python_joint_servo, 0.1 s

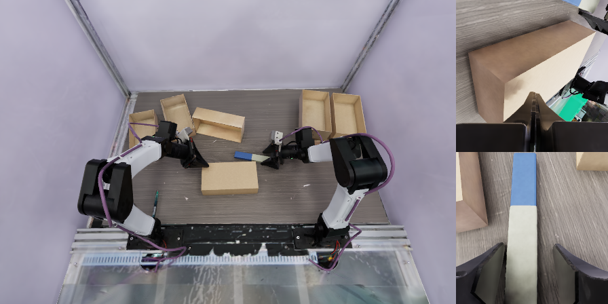R joints 7 107 43 13 -61 -48, 331 -123 19, 18 91 -37, 98 -20 -1, 56. L joints -10 91 51 -26 43 -34, 269 123 86, 16 -72 -67, 17 -65 74, 0. Camera -113 16 856, 49 2 -87, 0 -100 -3
right.servo_j([0.123, 1.873, 0.750, 0.223, -1.062, -0.832])
right.gripper.move(0.056)
left.servo_j([-0.179, 1.589, 0.882, -0.455, 0.747, -0.586])
left.gripper.move(0.000)

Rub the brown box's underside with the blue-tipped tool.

right.servo_j([0.128, 1.889, 0.725, 0.250, -1.052, -0.835])
right.gripper.move(0.054)
left.servo_j([-0.180, 1.580, 0.849, -0.436, 0.743, -0.595])
